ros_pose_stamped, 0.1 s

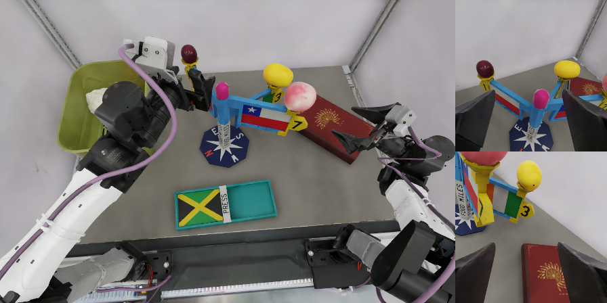R 313 -316 266, 73 68 6, 64 -71 28, 83. L 357 84 428, 89 -45 5, -46 -89 9, 88. Camera -33 32 816, 45 -3 -89, -7 -100 -1
right_pose: {position: {x: 0.3128, y: -0.3164, z: 0.2659}, orientation: {x: -0.597, y: -0.338, z: -0.708, w: 0.170}}
right_gripper: {position: 0.0827}
left_pose: {position: {x: 0.3570, y: 0.0838, z: 0.4283}, orientation: {x: 0.675, y: -0.131, z: 0.698, w: 0.199}}
left_gripper: {position: 0.0878}

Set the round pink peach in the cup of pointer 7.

finished: true
